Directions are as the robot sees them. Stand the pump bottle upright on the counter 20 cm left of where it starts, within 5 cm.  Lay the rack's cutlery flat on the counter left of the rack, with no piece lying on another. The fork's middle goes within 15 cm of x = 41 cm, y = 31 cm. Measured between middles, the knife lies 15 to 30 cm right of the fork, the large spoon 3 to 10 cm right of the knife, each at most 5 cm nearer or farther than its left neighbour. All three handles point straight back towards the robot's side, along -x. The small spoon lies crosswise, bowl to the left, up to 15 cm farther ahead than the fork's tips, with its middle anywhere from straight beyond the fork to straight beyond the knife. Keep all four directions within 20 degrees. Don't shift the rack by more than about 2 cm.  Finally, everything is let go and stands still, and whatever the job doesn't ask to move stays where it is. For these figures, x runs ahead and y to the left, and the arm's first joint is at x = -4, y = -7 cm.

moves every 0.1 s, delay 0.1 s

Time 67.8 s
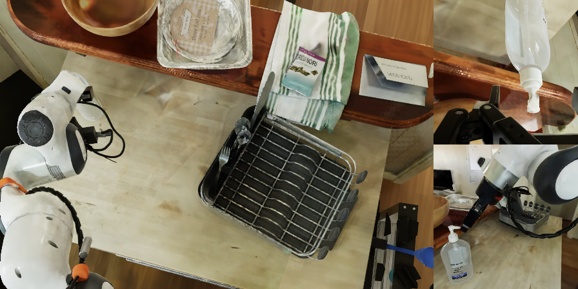C573 R408813379494583556401502487069e438718240

R536498464496507501500
R537499468496506501500
R537500471496506501500
R536500472496506501500
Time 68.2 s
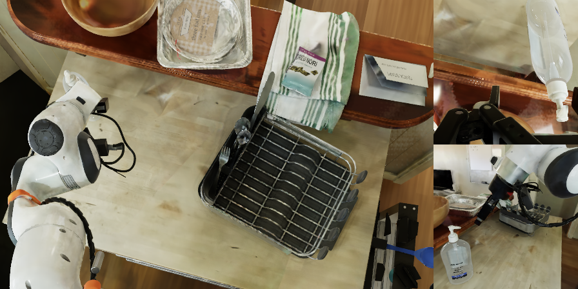C573 R420813372499584554400502495069e443713235

R535501473496505501500
R534502474496505501500
R534502475496505502500
R534502475497505502500
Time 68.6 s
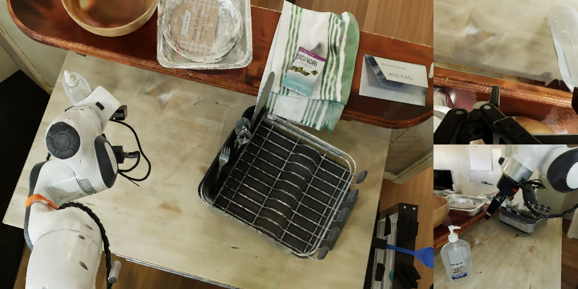C573 R432813368503586551400502501069e448711232

R533502475497505502480
R533503475497505501480
R532503475497505502483
R532503476497505502492
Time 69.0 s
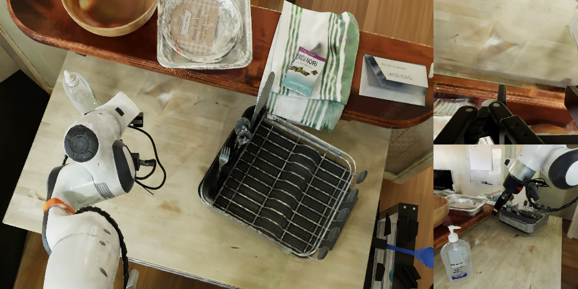C573 R444814364506587548400503508049e454709230

R532503477497505502500
R533503478497505502500
R533504478497505502500
R534504479497505502500
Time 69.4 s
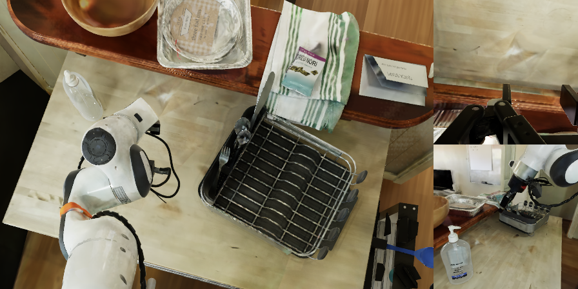C573 R455815360509589545401503514049e459708227

R534504479498505502500
R534504479498505501500
R533504479498505501500
R533503479498505502500
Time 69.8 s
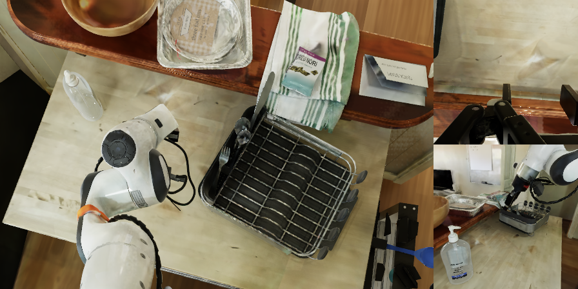C573 R467817356512590541402504520049e463707226

R533503480498505502500
R533503480498505502500
R533504480498504502500
R533504481498504501500
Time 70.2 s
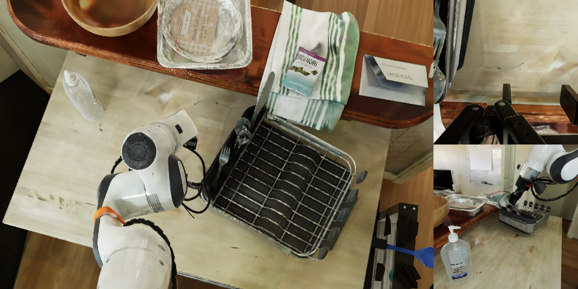C573 R478819352514592538404503527049e467707224

R533504481498504501500
R533504481498503501500
R533503481498503501500
R532503482498503501500
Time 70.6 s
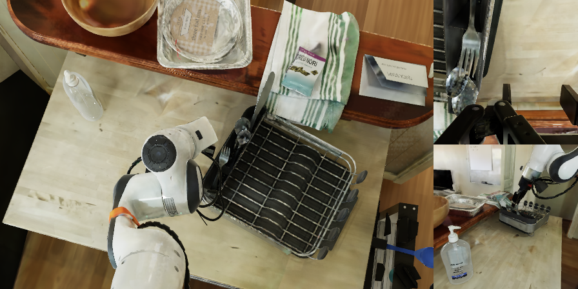C573 R490820348516593535406503534049e470706223

R521502485
R517502487499501501500
R514502488499500502500
R514502489499500502500
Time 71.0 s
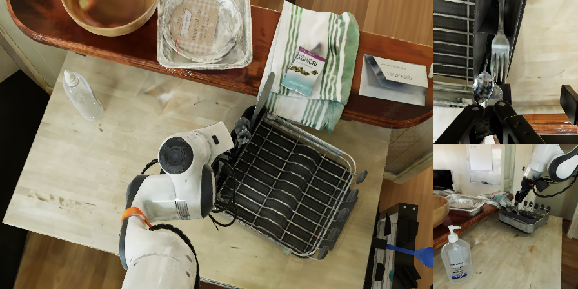C573 R498821345517593532407504538049e471706222

R513502489499500502500
R507502491
R505501492
R503501493499499502500
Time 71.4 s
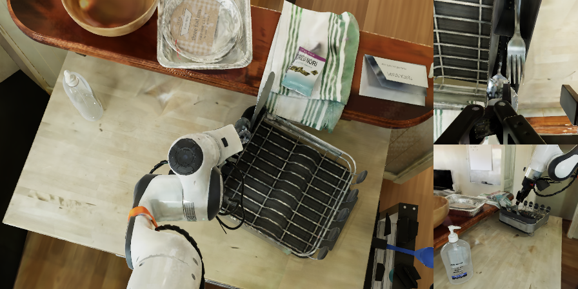C573 R502821344517593531408504539049e472706222

R504502493
R506501493500500501500
R507501493
R506501494
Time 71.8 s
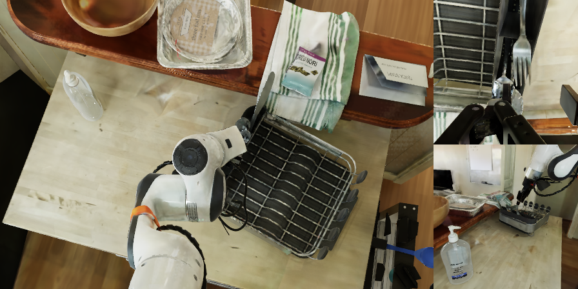C573 R504822343517594530408504540049e472706222

R503501495
R500501495
R499501496
R499501496
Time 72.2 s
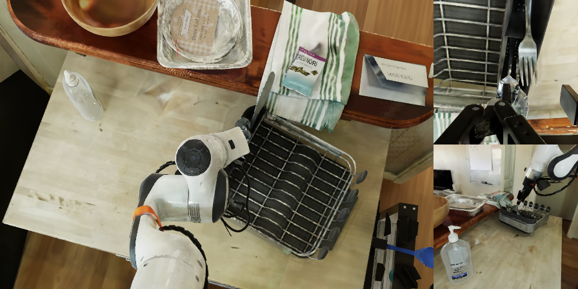C573 R505822342517594530409504541049e473706222

R499501496
R498500497
R497499498
R497498500
R498498500
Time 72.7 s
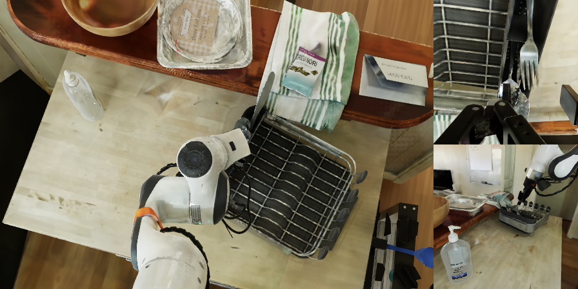C573 R505822341516594530408504540049e473706221

hold
hold
hold
hold
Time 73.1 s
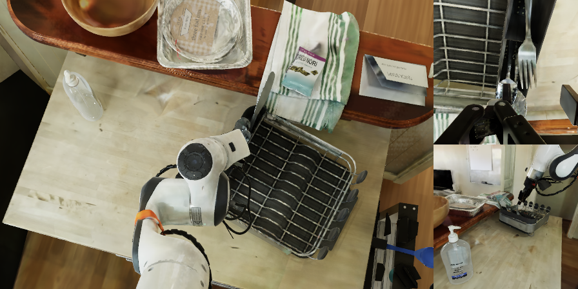C573 R505822341516594531408503539049e474706220

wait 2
R502509504499502500500
R503518508
R504527512498503499500
R506532515498502497500
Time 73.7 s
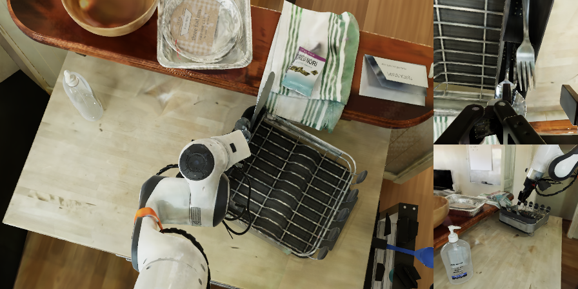C573 R504824341514594531408500540049e471707223

R507526514498502496500
R510524514498501495500
R511520514498501496500
R510516513499500497500
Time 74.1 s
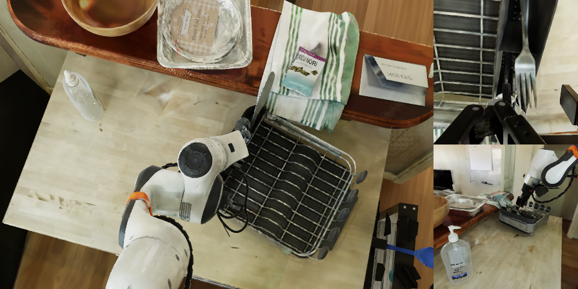C573 R505832343516594529409503542049e464709232

R509514513
R508512512
R506511511
R506510511
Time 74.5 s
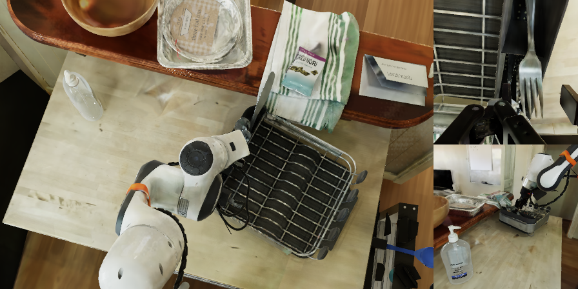C573 R506836345517594529409504542049e461711236

R505510511
R505510511
R505508510
R504505509
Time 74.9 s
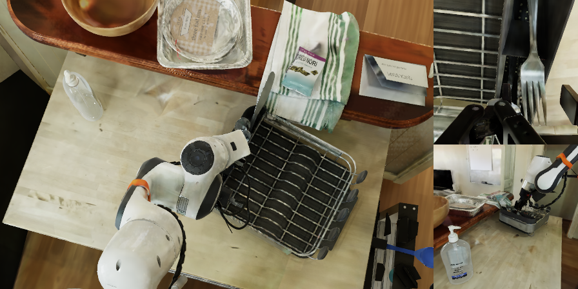C573 R507838345517594529409504541049e460712239

R503503508
R503502508
R502501508
R502501508500500499460
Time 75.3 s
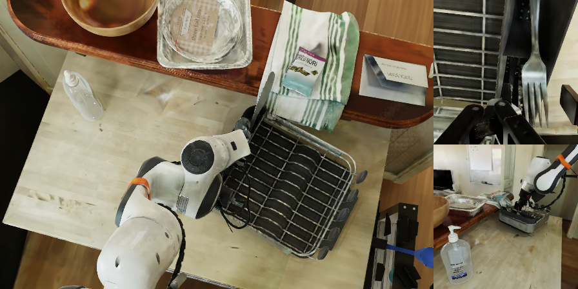C573 R507839346517594529409504541049e460713240

R502502506500500499460
R501502504500500499460
R500502502500500500462
R500500501500500500471
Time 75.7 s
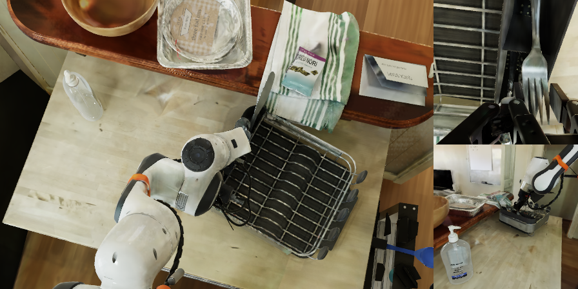C573 R508839347518594529409505541024e459714241

R499500500500500500475
R499500500500500500475
R499500500500500500475
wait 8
R500490503
R501481506
R502468509497500502490
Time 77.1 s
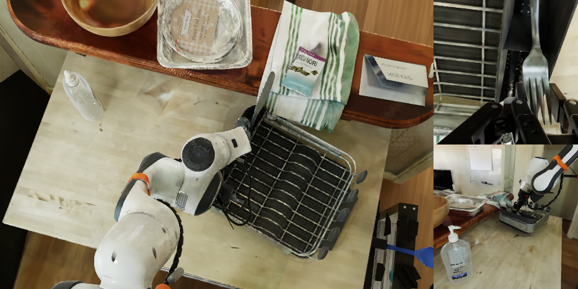C573 R508838348519594529409505541024e459714241

R503459509495500503490
R504451509490501507490
R506446506486501509490
R508446505483501511490
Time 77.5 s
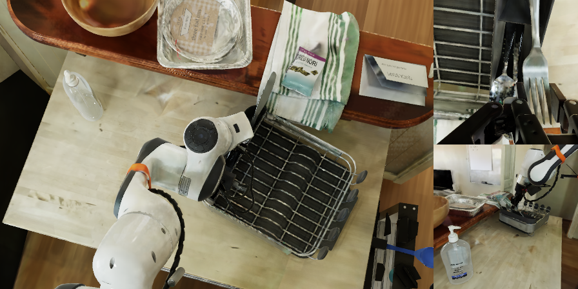C573 R507828353514597522409504540024e460713241

R511448505482500511490
R511464503487500508490
R509481502492500504490
R507497500495500501490
